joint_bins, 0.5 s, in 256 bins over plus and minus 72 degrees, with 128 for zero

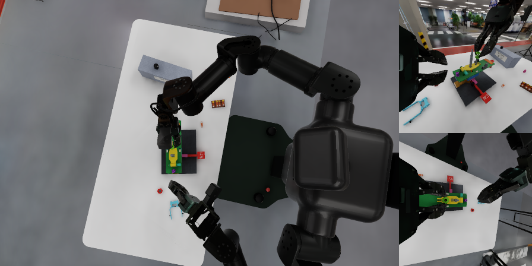R joints -73 -26 72 -87 -13 41 71, 490 29 177, -11 48 -87, 97 23 0, 20. L joints -14 76 -39 -140 -20 32 -27, 449 183 168, 66 -39 -65, -63 18 -75, 18. Camera 368 57 1193, 2 -11 -99, -98 -22 1

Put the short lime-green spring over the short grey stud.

130 128 129 130 129 126 126 0 128 128 128 128 128 128 128 46
